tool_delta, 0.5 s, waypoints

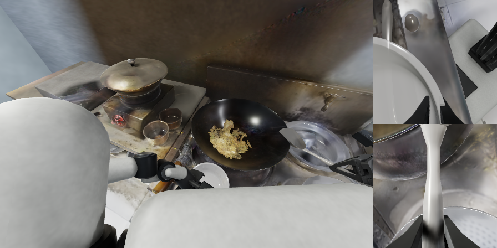R 483 452 211, -40 81 44, 89 22 40, 16. L 40 537 143, 53 78 -34, -63 9 -77, 7. Base. Camera 678, -2 73 68, 100 3 0

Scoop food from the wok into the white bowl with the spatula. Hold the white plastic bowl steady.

R549503513510503498484 L466504464492500499493 B500500500
